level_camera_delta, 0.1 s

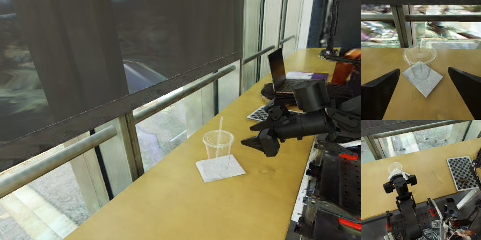R 176 320 561, -78 38 49, 52 -1 85, 85. Camera 473, -4 41 91, 100 9 0

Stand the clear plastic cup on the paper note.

done
